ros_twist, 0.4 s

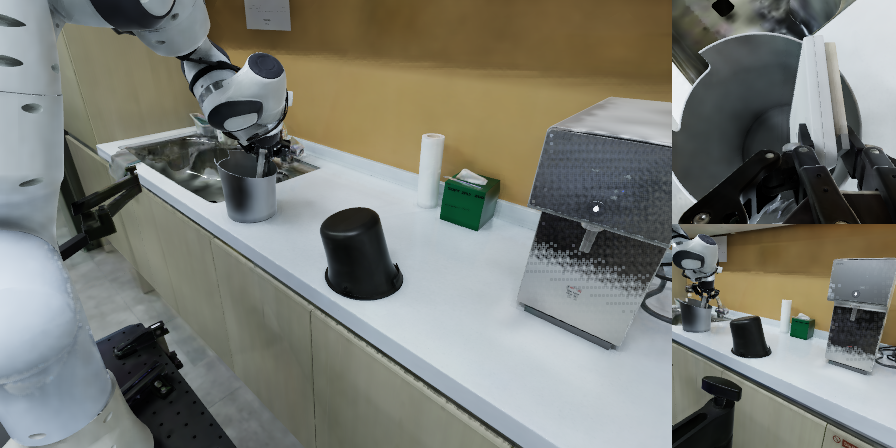R 582 382 176, 28 58 -76, 76 -62 -19, 27. Camera 25 -468 520, 61 63 -48, 71 -70 0

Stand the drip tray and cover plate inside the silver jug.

twist: {linear: {x: 0.008, y: -0.007, z: -0.026}, angular: {x: 0.03, y: 0.05, z: 0.00}}
gripper: {position: 0.000}
